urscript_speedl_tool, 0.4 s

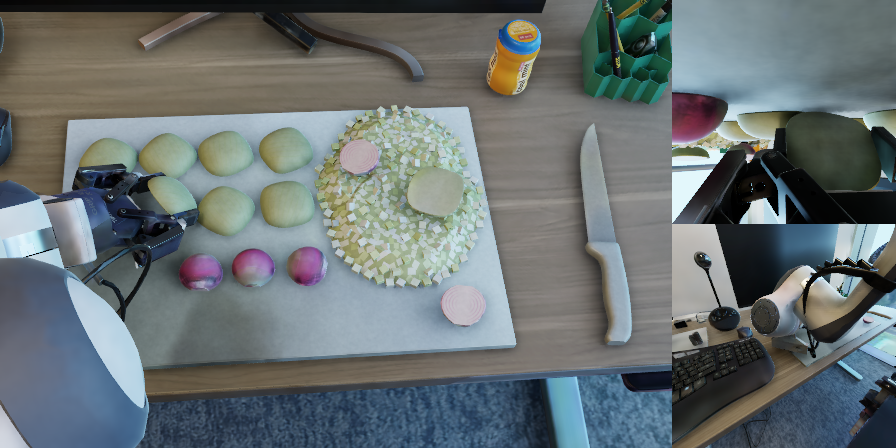R -144 826 555, 66 46 59, -67 0 74, 64. Camera 861, 5 84 54, 100 -6 0

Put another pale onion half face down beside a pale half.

speedl(in_tool([0.001, 0.001, 0.000, 0.00, 0.00, 0.00]), a=5)
rq_move(187)
